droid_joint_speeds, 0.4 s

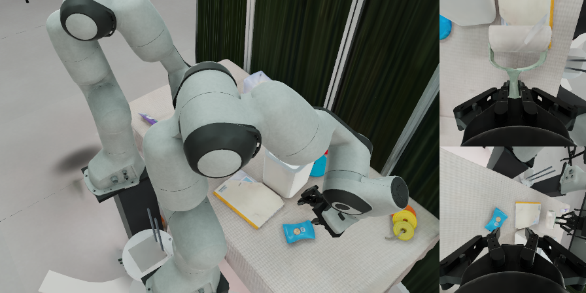R joints -11 -5 -16 -147 27 117 79, 347 -329 159, -11 53 -84, -16 82 54, 60. L joints -7 -9 -24 -167 -8 161 14, 306 83 87, 5 -1 -100, -99 -13 -5, 19. Camera -205 -661 1092, 38 55 -74, 83 -56 1

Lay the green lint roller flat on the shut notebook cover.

[0.00, 0.00, 0.00, 0.00, 0.00, 0.00, 0.00, 0.30, -0.02, 0.15, -0.23, 0.15, 0.19, -0.01, -0.37, 1.00]
